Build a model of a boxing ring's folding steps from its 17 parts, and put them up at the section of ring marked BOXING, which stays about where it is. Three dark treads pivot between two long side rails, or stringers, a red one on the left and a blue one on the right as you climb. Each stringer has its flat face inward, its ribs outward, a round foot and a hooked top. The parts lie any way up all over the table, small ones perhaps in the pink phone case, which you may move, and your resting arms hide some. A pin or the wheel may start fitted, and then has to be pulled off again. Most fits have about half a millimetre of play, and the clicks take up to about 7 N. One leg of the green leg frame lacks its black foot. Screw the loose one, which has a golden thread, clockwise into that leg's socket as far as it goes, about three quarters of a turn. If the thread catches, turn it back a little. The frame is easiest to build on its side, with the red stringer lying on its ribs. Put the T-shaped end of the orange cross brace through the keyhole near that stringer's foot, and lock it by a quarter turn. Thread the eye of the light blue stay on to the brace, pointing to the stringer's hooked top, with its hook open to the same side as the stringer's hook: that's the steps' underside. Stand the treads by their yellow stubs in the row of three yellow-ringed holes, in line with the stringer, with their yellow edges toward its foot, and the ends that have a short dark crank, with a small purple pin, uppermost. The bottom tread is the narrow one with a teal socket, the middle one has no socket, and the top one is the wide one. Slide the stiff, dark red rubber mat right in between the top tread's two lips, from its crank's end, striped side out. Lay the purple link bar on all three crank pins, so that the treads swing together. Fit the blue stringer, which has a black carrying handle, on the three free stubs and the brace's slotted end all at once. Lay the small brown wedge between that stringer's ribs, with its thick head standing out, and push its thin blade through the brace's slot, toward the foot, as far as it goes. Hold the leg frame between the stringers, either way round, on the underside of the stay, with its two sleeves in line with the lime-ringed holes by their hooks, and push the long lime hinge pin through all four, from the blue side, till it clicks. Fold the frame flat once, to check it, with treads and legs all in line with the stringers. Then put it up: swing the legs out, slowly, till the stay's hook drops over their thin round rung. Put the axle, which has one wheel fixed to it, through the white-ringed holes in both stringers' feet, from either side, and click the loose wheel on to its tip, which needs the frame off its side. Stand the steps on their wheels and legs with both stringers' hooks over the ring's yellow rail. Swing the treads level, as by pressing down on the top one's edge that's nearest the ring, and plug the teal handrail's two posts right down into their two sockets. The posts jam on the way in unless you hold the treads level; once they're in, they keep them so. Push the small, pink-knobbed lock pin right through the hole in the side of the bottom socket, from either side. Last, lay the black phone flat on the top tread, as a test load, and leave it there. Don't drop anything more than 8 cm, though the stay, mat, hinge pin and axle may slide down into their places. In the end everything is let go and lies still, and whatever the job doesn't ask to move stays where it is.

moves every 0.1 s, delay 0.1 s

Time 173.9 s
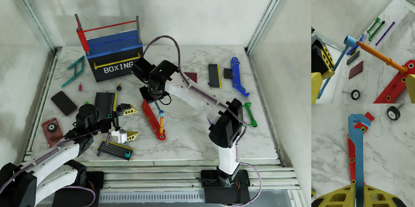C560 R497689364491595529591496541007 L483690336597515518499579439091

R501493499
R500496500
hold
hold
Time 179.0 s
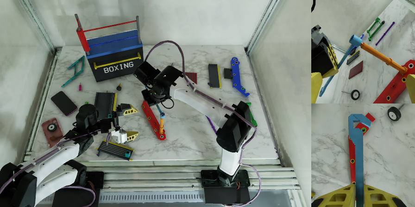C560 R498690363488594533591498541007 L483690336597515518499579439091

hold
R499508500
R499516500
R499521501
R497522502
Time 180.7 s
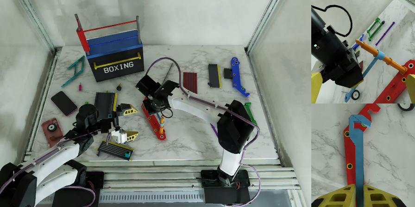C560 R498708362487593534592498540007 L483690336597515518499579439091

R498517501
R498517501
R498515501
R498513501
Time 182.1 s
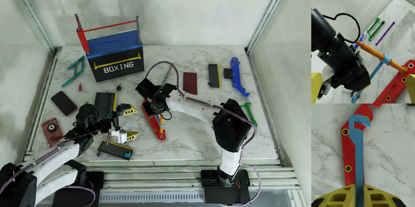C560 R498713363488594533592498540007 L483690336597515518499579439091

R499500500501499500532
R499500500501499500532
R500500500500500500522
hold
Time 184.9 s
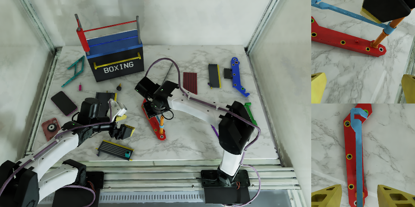C560 R500706358490595531591496542037 L474706343580553528551463423082

R499484501503501503500 L477515503458466504500
R499493500 L476514501459465505500
L475514499460464505500
R500503499 L474513496461464506500
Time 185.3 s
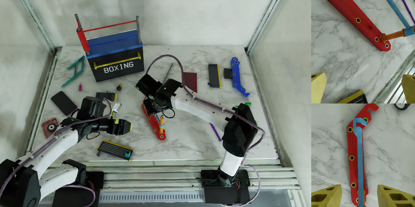C560 R499701359487593534591498541037 L468710343570567526571440462082

R500503500 L473512494462463507500
R500503500 L472510492463462508500
R500503500 L472509490463462509500
R500503500 L471508487464461510500
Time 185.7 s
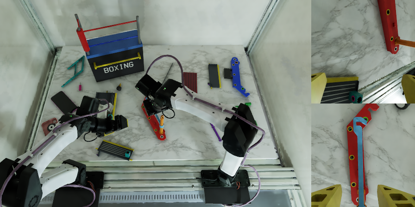C560 R499701358487593534591498541037 L462713341559578520578438510082

R500503500 L470507485464460511500
R500503500 L469505482465459513500
R500503500 L468504480466459514500
R500503500 L467502477467459515500
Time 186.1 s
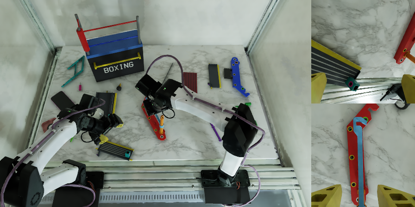C560 R499701358487593534591498541037 L455715337547587512570455555082

R500503501 L466501475467458516500
R500503500 L468499474470461517500
R500503500 L469497474472464517500
R500503500 L476497480480475514500
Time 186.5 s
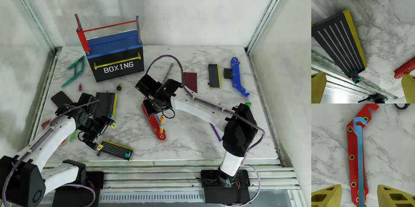C560 R499701358487593534591498541037 L448715331536593501547481586082

R500503500 L482498486486484511500
R500503500 L487499490491491508500
R500503500 L489499493494495507500
R500502500 L490498495495497506500
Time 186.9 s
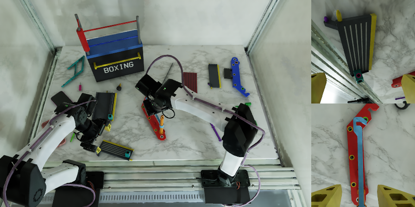C560 R499701358487593534591498541037 L445715328531595496534493594082

R500503500 L491498496496498506500
R500503500 L492499496496499505500
R500502500 L494500496497499503500
R500502501 L496500497
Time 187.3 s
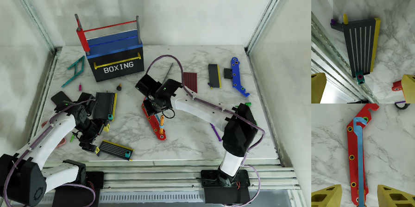C560 R499701358487593534591498541037 L444715327527596493532498595082

R500502500 L498500499
R500502500
hold
hold
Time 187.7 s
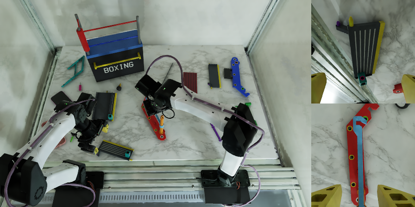C560 R500701358488594533591497541037 L443715326526596492531500595082

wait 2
L503506500
L505512499
L507518499
L507524499
L508526499
L508526500
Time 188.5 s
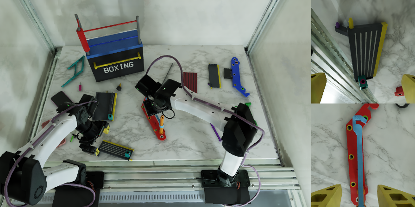C560 R500701358488594533591497541037 L443718326525596491531501595082

L508522501
L507520501
L506517502
L506517501
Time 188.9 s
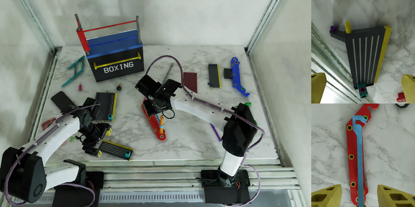C560 R500701358488594533591497541037 L445723326525596491531501595082

L505518500
L505518499
L505518498
L506517499
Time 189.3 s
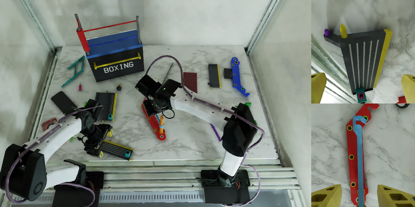C560 R500701358488594533591497541037 L446726326525596491531501595082

L505517499
L505516499
L504516498
L505516498
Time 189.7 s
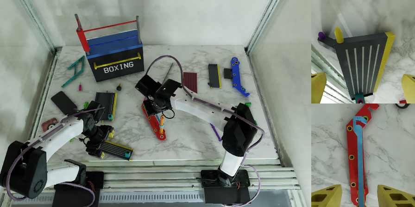C560 R499701358488593533591497541037 L446729326525596491531500595082

L504516498
L504516498
L504516498
L505516497
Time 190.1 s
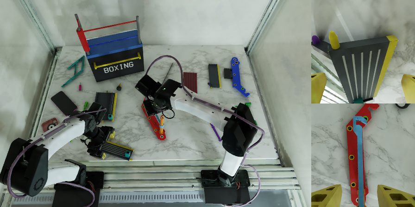C560 R499701358488593533591497541037 L447731326526596491531500595082

L504513497
L503511498
L502509498
L501509497
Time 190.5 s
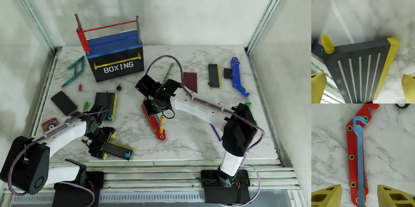C560 R499701358488593533591497541037 L448733326526596492531500595082

L501508496
L501508496
L501506496
L501503499
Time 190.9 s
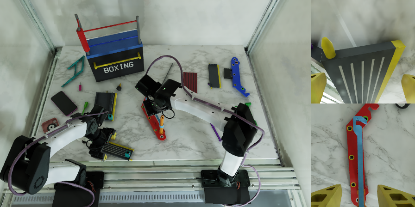C560 R499701358488593533591497541037 L448734325526596492531500595082

hold
hold
hold
L499500499500501501460
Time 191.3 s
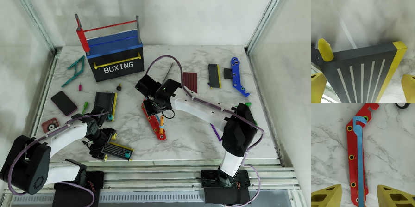C560 R499701358488593533591497541037 L448735325526596492531499595082

L499500499500501501460
L499500499500501501460
L499500499500500500460
L499500499500500500460
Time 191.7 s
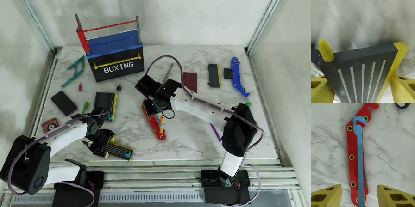C560 R499701358488593533591497541037 L448735325526596492531499595057

L499500499500500500460
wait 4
L499488499
L499477499
R512487513495490499540 L502459499501502500490
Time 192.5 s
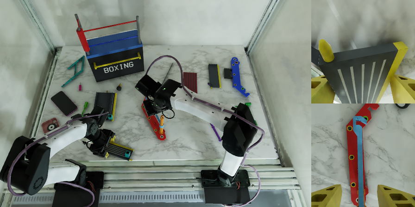C560 R499701358488593533591497541037 L448735325525596493531499595057

R524475525491480498540 L505444502503504499490
R536478521484469499537 L513449505511511499490
R543487507479461500516 L517463503516518499490
R541506480474454503508 L520477501519523500490
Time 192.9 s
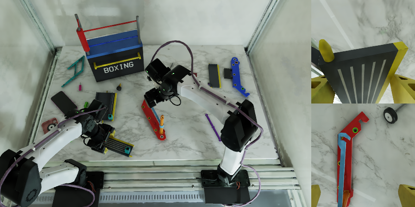C560 R507695369484595528585499552088 L451722327526596500537490592057

R535515465471451509500 L522480507523524499490
R526515459473452519500 L525479514527525498490
R522515455474454526500 L528479518529525496490
R516516452479458534500 L530479521531526495490
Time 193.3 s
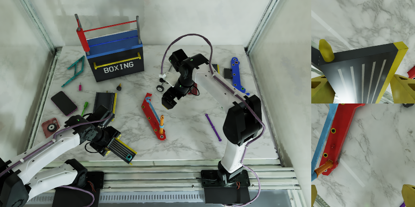C560 R520699368475597503563514577092 L455718324526596509557477579057

R509513453482463541500 L531480522532526495490
R503511457489470547500 L533478523533527495490
R497507464496476552500 L535475524534527494490
R491512469504484553500 L536473524534527493490
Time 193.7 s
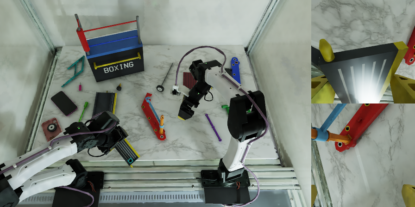C560 R529709356450581471521544587092 L463714327533591526577458549057

R486516478512490554500 L537471523535528492490
R481523485516495547500 L539469523535528492490
R479526493519498540500 L541467522536529491490
R481513502516500529500 L542464522536529490490
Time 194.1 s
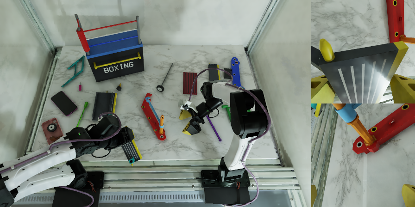C560 R529721345425557467493544590092 L470712330544582537585448514057

R486499508512502521500 L542462521537530490490
R489487511508502515500 L543459520537530489490
R492486506503503512500 L545457518537532488490
R494486501499502510500 L546457516537533488490
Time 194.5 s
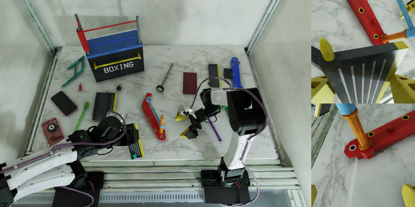C560 R526726346418550473486529595092 L477709333556570544583449477057

R495486499497502509500 L547457514537534488490
R496487499497502507500 L546456514537534488490
R497490498496502505500 L545454512537534487490
R498492497496502503500 L545452511537535486490
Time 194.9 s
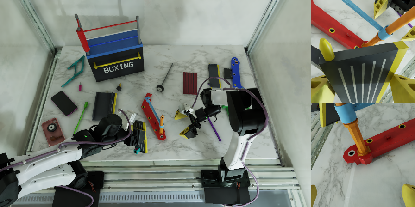C560 R525724347415546474485527595092 L486706336569559542570458442057

R499495497496501502500 L544451509538535486490
R500497497497501500500 L543451508538536486490
R501498497 L543447507539536485490
L541449508538533484490
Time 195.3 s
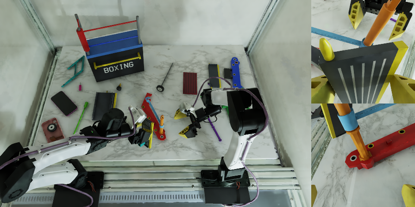C560 R524723347413542474486529595092 L494705338581550531548473417057

L540450508536531483490
L532461507530523483490
L524472506523516485490
L518471505518511485490
